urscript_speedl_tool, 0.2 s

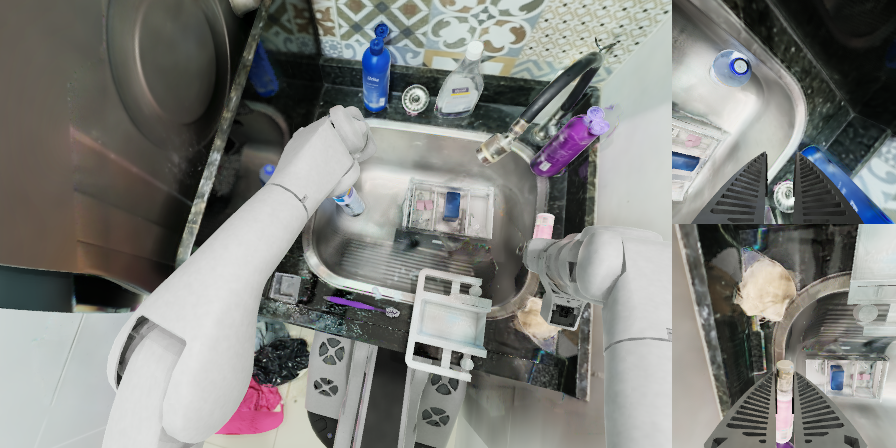R 328 728 110, 21 96 18, -96 16 23, 21. L -20 722 409, 13 85 51, -44 -41 80, 35. Camera 1027, -11 96 26, 99 11 0

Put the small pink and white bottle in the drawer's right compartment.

speedl(in_tool([-0.047, 0.040, 0.050, -0.04, 0.00, 0.00]), a=5) # right
rq_move(255) # right
speedl(in_tool([0.000, 0.000, 0.000, 0.00, 0.00, 0.00]), a=5) # left
rq_move(179) # left
